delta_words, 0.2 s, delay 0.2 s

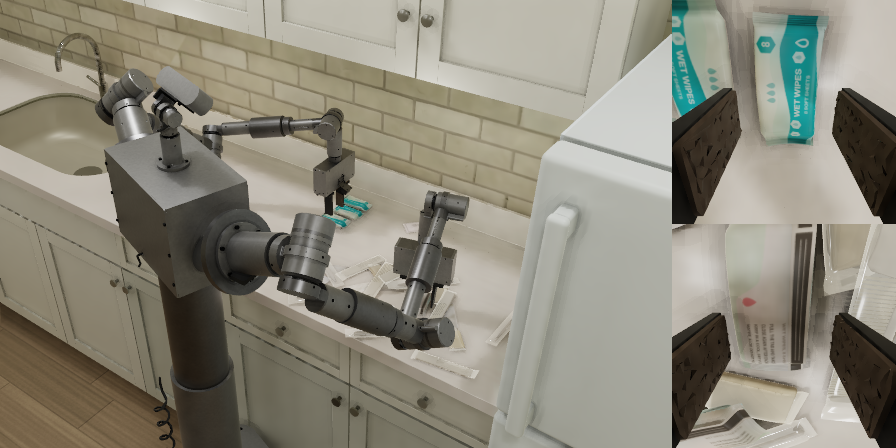R 220 1244 1476, -1 100 -1, 93 0 -36, 51. L -5 1217 1871, 0 100 1, -57 1 -82, 47. Camera 1275, 0 56 83, 100 0 0

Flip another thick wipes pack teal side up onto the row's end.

R left 4 down 2 away 3 tipaway 1 close 1 L left 2 down 5 tipaway 0 close 1
